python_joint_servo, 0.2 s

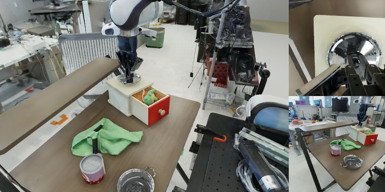R joints -18 40 5 -88 -6 130 -85, 685 -181 145, 0 -2 -100, -96 27 -1, 17. Camera 290 433 528, 39 -73 -56, -88 -47 0
arm.servo_j([-0.323, 0.703, 0.085, -1.541, -0.103, 2.262, -1.486])
arm.gripper.move(0.017)

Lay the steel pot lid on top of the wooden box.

arm.servo_j([-0.340, 0.729, 0.103, -1.506, -0.090, 2.240, -1.533])
arm.gripper.move(0.000)
